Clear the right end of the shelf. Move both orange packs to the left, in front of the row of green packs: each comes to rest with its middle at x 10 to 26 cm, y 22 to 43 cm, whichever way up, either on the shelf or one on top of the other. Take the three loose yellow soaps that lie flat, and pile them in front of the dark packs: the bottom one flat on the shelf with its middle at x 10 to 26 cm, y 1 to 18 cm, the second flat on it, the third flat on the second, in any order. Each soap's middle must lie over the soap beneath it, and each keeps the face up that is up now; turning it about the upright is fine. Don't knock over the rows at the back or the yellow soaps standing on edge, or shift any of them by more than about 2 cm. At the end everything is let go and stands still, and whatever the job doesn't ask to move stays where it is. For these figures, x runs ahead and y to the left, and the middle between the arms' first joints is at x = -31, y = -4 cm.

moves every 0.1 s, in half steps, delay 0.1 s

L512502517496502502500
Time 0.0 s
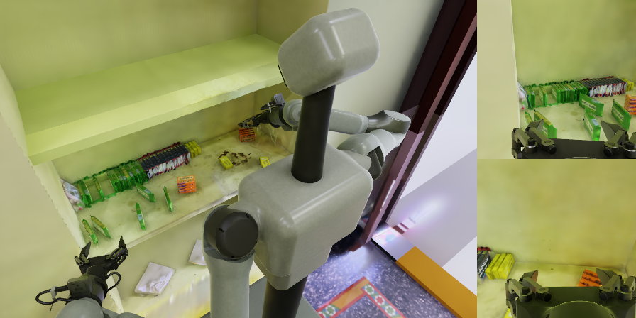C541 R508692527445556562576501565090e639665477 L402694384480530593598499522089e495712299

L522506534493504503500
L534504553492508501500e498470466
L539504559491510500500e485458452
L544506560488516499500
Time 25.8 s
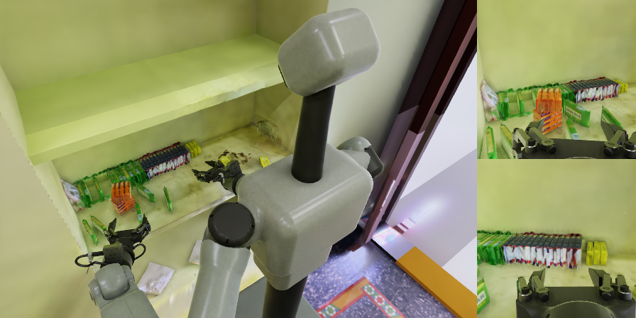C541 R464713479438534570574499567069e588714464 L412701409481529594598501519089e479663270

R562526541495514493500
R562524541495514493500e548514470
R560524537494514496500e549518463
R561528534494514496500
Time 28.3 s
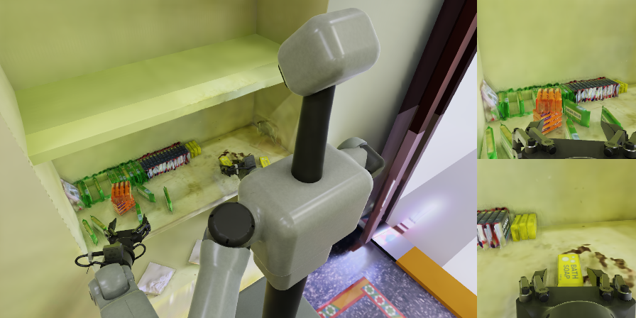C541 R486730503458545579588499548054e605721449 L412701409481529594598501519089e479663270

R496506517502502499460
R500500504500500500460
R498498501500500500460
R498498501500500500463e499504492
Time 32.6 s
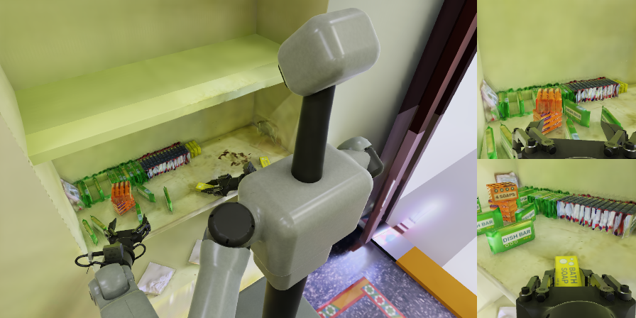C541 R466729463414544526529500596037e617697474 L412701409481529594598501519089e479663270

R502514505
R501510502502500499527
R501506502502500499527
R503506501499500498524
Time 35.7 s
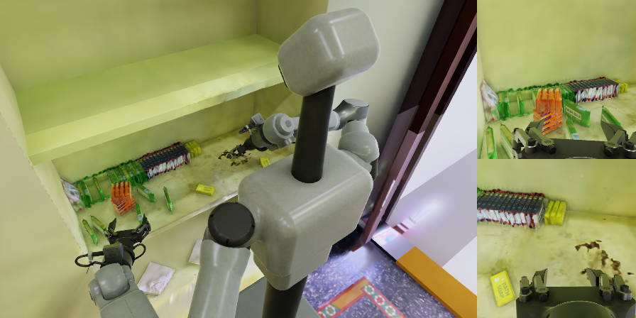C541 R498703488456575549574500567062e609659495 L412701409481529594598501519089e479663270

R563512538501530497500
R563518529502530499500
R564524518502528499500e512422497
R564526516504526498500e505424496
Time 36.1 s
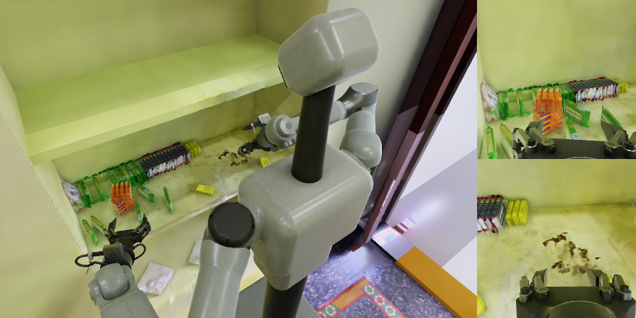C541 R510707494468576557587500549062e612643495 L412701409481529594598501519089e479663270

R562526512505524498500
R558528507504522500500
R536518502502512499500
R531518502501510497500e488464499
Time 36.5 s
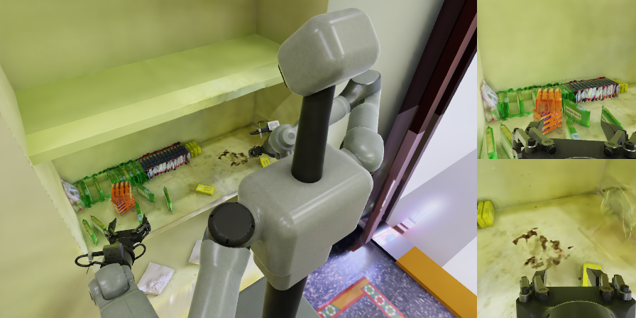C541 R521712496477575562594499535062e612633494 L412701409481529594598501519089e479663270

R532520503502514499500e484460498
R531520502502510499500
R522514501502508499500
R521512502499508498500e488472499
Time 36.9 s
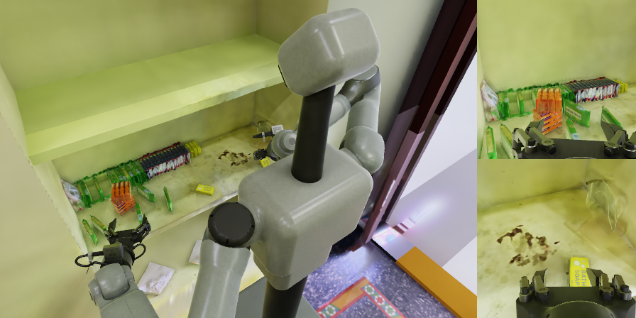C541 R526716497483574565596499527062e611628494 L412701409481529594598501519089e479663270

R515510504499506498500e488468497
R512506508
R511508506500504500500
R512508503500506500500e488474497
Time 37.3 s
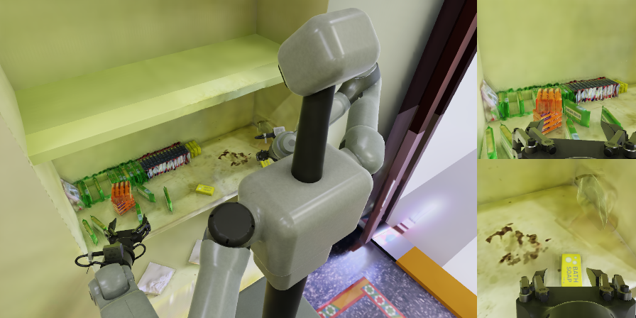C541 R529718497485575565597499524062e609624494 L412701409481529594598501519089e479663270

R512508503500506500500e481466497
R507504506
R503502503
hold
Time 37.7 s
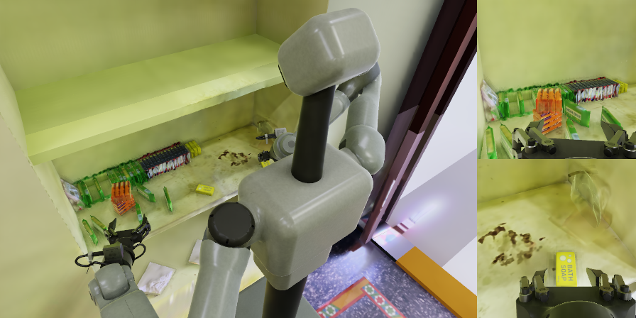C541 R531719498487575565598499521062e608621493 L412701409481529594598501519089e479663270

hold
hold
R497512508503502501500
R496526517
R499544522504500498500
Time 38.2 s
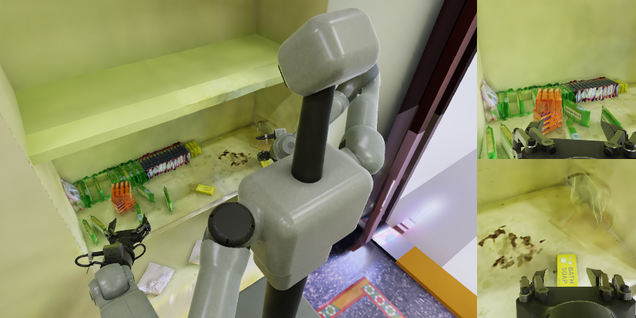C541 R530721500487574566598499520062e606621494 L412701409481529594598501519089e479663270

R497552528e472512510
R500552524501500497487e475512509
R500542524501500497487
R502526510499500498460
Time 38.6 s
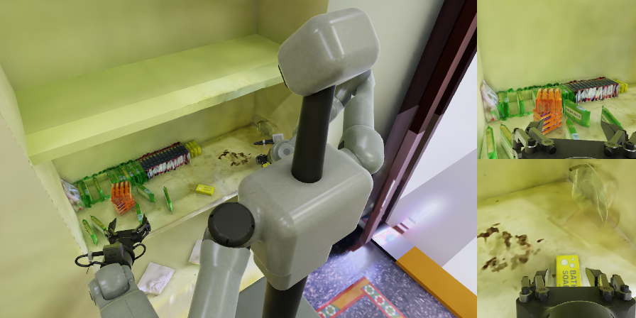C541 R529729505487572568598499520053e603624495 L412701409481529594598501519089e479663270

R503510501500500500460
R501502497500500500460
R501502497500500500463
R501502497500500500463
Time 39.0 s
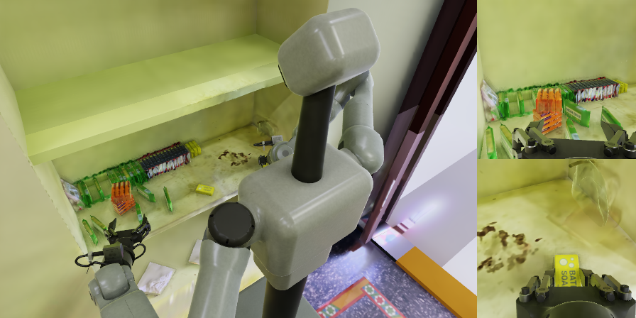C541 R529730506487572568598499520037e602625496 L412701409481529594598501519089e479663270

R501502497499500498463
R499484498
R500466500
R495450504
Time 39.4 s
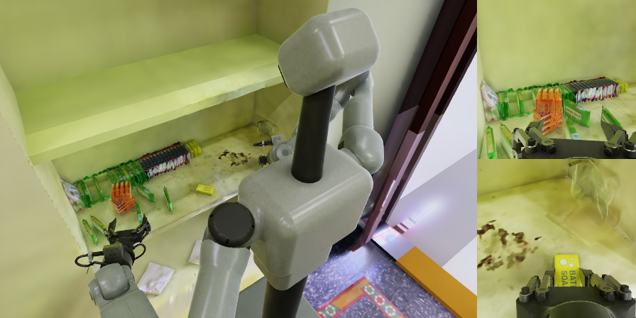C541 R530728505488573567598497520037e603623495 L412701409481529594598501519089e479663270

R494446507
R494462507
R495482504
R498496501
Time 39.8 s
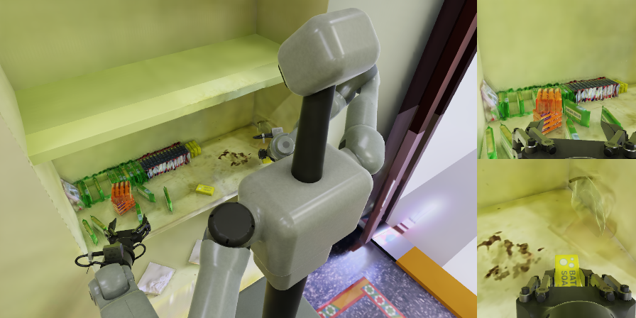C541 R529722506487572568598498520037e606620494 L412701409481529594598501519089e479663270

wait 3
R481494491498490501490
R464492477496480502490
R451484467494476501490
R446478462490474498490
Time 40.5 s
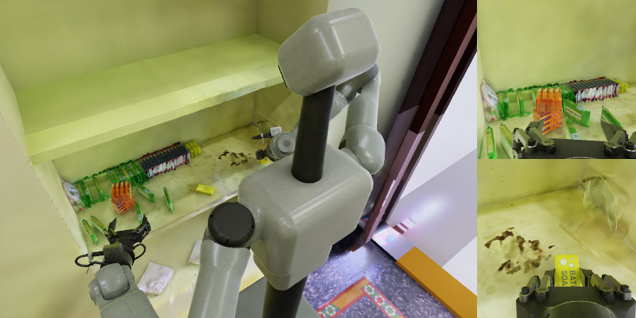C541 R524721501481575563595498531037e607619493 L412701409481529594598501519089e479663270

R441470465489474496490e493464490
R441468465489474496490e490464491
R437462471492474497490
R438464468492474497490
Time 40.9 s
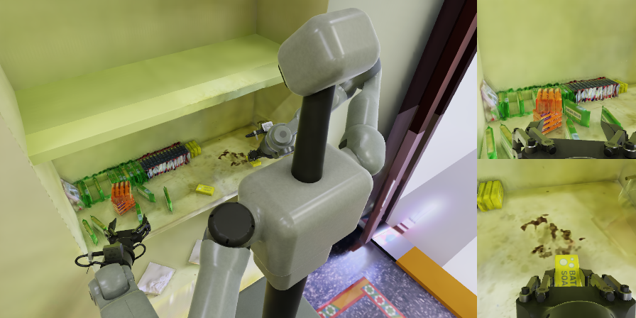C541 R513716493473581551587498549037e606614492 L412701409481529594598501519089e479663270

R438468468495472498490
R439472466497470499490
R440476463500468500490e490510507
R440478463501464502490e493518510
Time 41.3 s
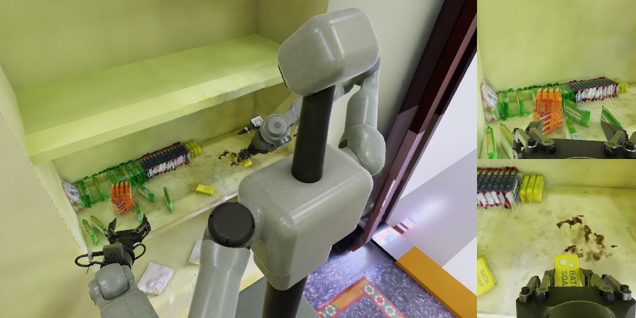C541 R501710485464583542574498568037e603612491 L412701409481529594598501519089e479663270

R443490459499464503490
R445494465502464504490
R448500466502464505490
R451504467502464505490
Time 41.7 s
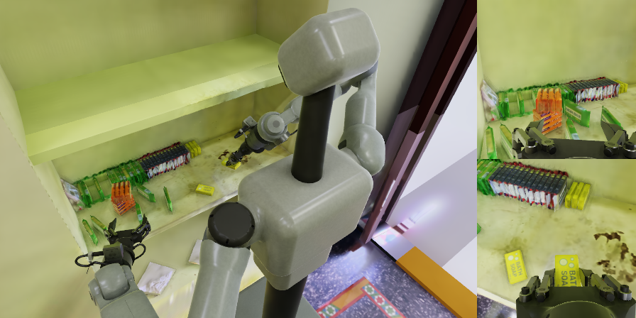C541 R489708477451581531552499585037e602614493 L412701409481529594598501519089e479663270

R453510468502464505490
R455514472502466505490e496532511
R457522473502466505490e495536513
R455526472501464506490
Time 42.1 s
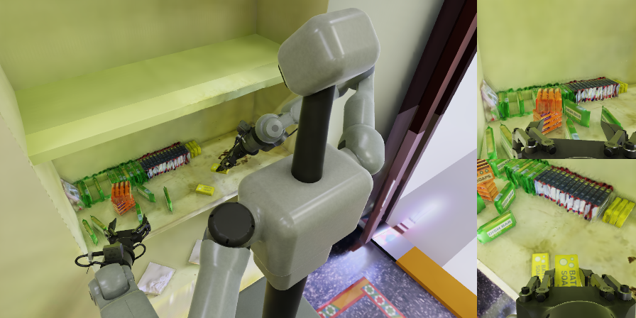C541 R479710470440578518527498596037e601618494 L412701409481529594598501519089e479663270

R456534475501466506490
R457538477499466507490
R478530485499480503490
R487532495500488500490
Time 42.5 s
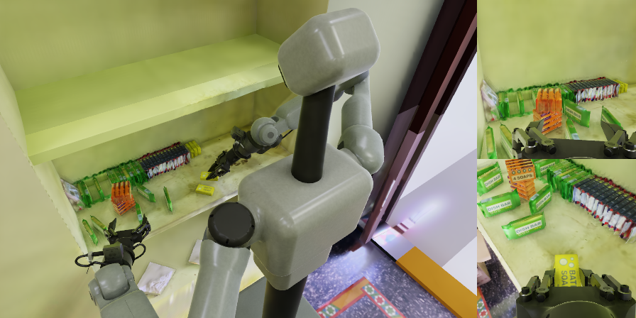C541 R471715466433574504505499600037e599623496 L412701409481529594598501519089e479663270

R480534489499484503490
R481536491499484503490
R489530494499488503490
R494526496500494500490
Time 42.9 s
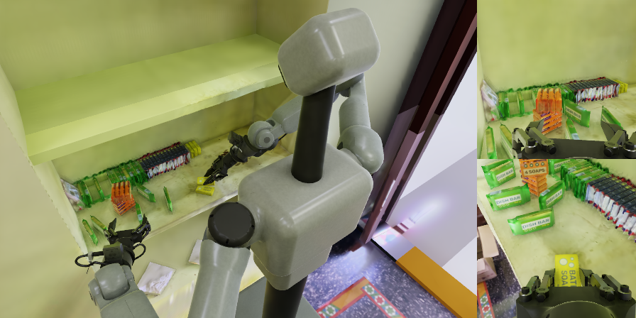C541 R467720463431572497494498600037e596626497 L412701409481529594598501519089e479663270

R497524499500498500490
R497520497
R499520498499498498490
R497518499499496498490
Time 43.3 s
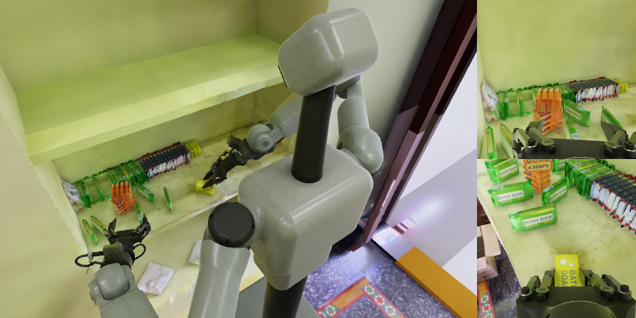C541 R466724463431573496492498600037e594628498 L412701409481529594598501519089e479663270

R496518500
R497516499500498500490
R501510497500498500527
R502506499500500500527
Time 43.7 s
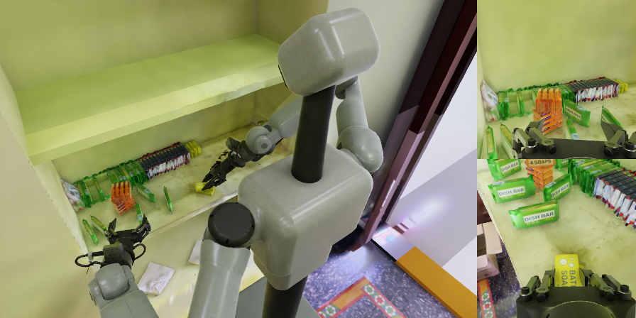C541 R466726463431573495490498600039e593628498 L412701409481529594598501519089e479663270

R501504502500500500524
R501504502500500500508
hold
R503504501
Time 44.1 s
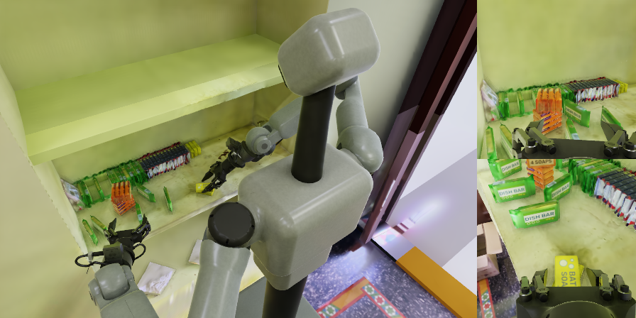C541 R466726463431572495490498600062e593629498 L412701409481529594598501519089e479663270

hold
hold
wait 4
R516488502
R534474503
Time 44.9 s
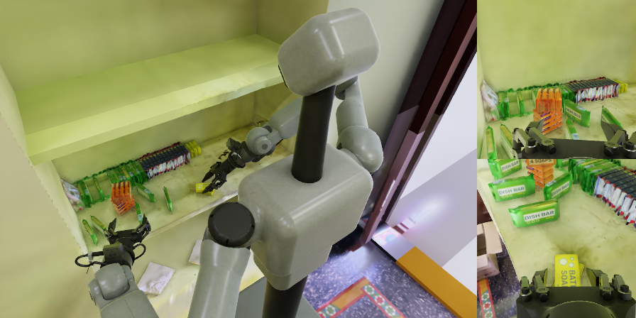C541 R467726463431572495491499600062e596628497 L412701409481529594598501519089e479663270

R550466509500502504500
R556462513499502507500
R564470516498504510500
R565474519499506512500
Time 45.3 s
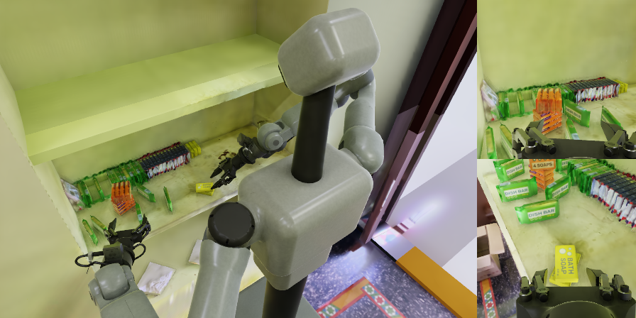C541 R477720464428569495491498600062e611629493 L412701409481529594598501519089e479663270

R570484520497508514500
R567488523498508516500
R570496524497510514500
R568498527498510516500e616556421
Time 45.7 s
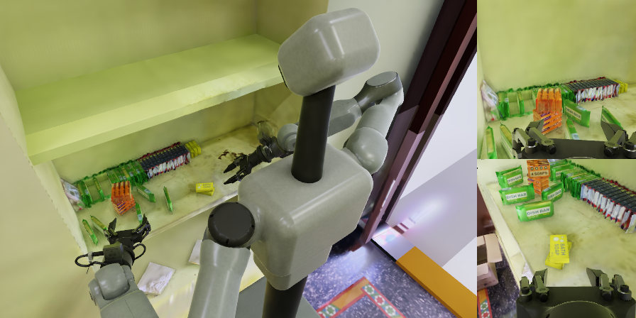C541 R490718468421562497495498600062e633635483 L412701409481529594598501519089e479663270

R568502527497510514516e609558411
R571506528497512512516
R567504528497510512511
R568506527497508512500
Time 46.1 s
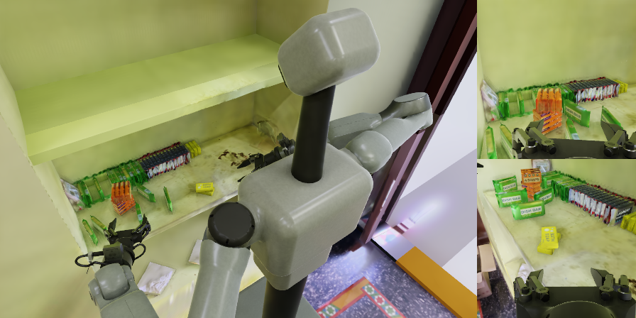C541 R503718472416553500499498600077e652644466 L412701409481529594598501519089e479663270

R569506533498508510500
R571506537499508507500
R567502538501504506500
R567502538501502506500
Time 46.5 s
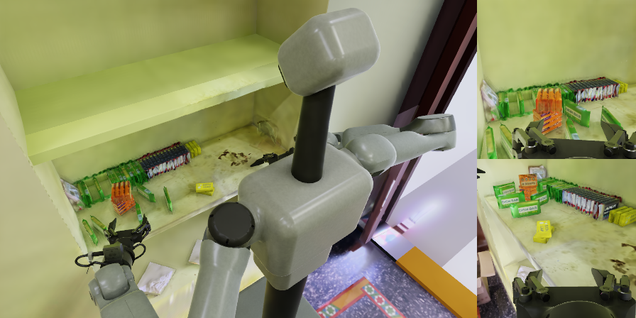C541 R516719477412548500500499600077e664650448 L412701409481529594598501519089e479663270

R566502541499502507500
R565504539499502507500
R541502528
R534504522501502502500e506492484
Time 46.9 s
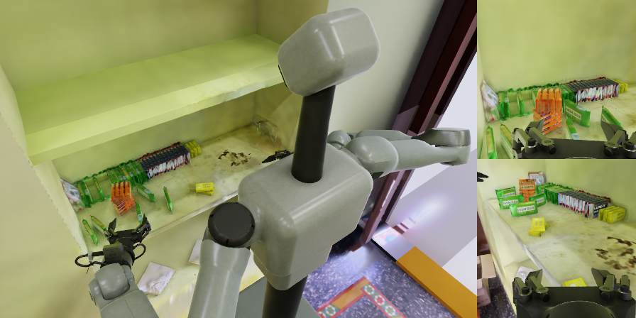C541 R528720483410545501500499600077e668652437 L412701409481529594598501519089e479663270

R534502518502498504500e504490489
R537508521
R529506516498500501500
R521504513
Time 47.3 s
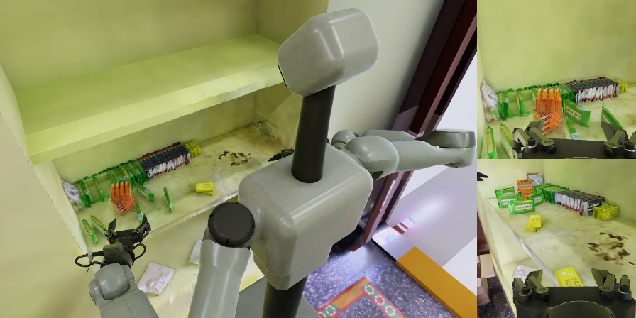C541 R533721485410543499498499600077e668652434 L412701409481529594598501519089e479663270

R516506512501500502500
R513504510
R514506507501500502500
R514506507
